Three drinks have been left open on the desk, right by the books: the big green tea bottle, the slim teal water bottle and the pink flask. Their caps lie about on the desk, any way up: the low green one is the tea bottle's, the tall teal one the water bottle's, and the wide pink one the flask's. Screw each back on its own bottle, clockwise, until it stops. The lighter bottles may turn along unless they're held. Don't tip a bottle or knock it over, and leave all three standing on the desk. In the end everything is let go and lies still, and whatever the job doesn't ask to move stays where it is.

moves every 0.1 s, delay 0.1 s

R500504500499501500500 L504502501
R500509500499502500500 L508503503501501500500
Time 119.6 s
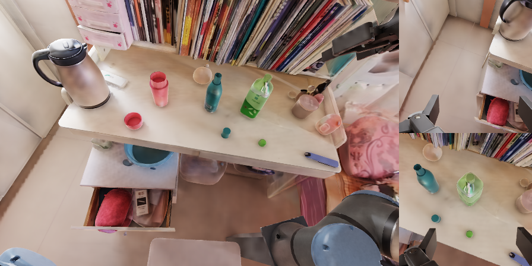C559 R582563343488588547598502522087 L366562291488587548597500524087

R500521500496506501500 L520507507502503499500
R499531500495508501500 L529510510503505498500
R499545500492513501493 L544515514504507498500
R499554499491515501493 L552518517504507498500
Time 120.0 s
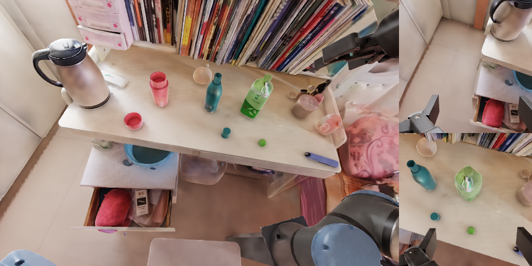C559 R582571343490590543599504514087 L374565294492586550598498519087

R499562499490517502489 L560521519505508498500
R499565499490517502495 L561522520505509497500
R499567499489518502492 L562522520506509497500
R499566499488519502495 L562521521506509497500
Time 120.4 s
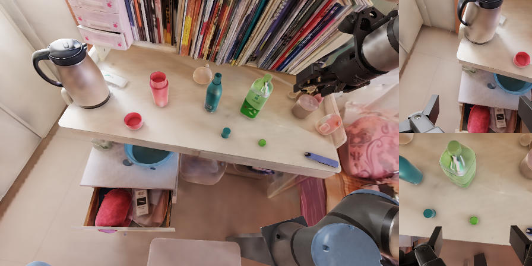C559 R582593343496594533600506493076 L394572301499583556599495509087

R499566499488519502491 L562522520506508498500
R499566499489518502495 L561523520506509498500
R499567499489518502491 L562523520506509498500
R499567499489518502500 L562523521506509498500
